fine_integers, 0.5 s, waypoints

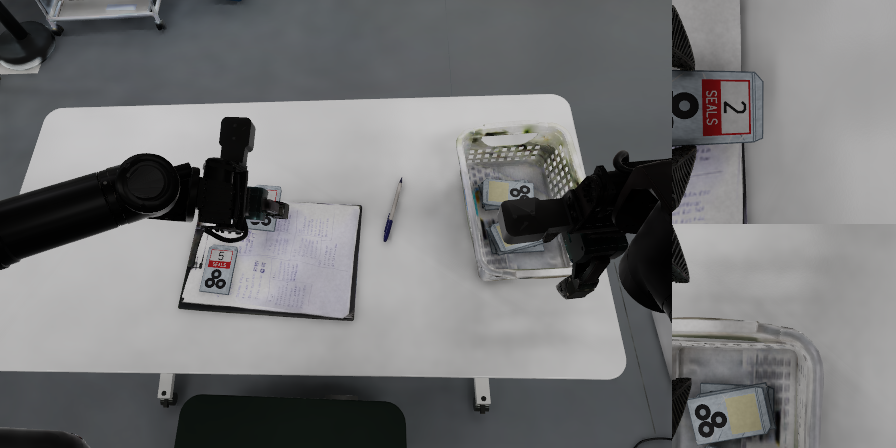R 387 -495 137, 0 0 -100, 99 10 0, 72. L 521 -3 48, 34 -2 -94, -8 -100 0, 57. Camera 133 -214 858, 41 8 -91, 3 -100 -7
38678,-49549,13689,-21045,-23318,-98,7152,52068,-269,4810,30821,-1211,5403,5742

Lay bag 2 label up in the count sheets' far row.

37823,-49565,10401,-21056,-23310,-67,7236,51988,-307,2690,30812,-1216,5405,4230
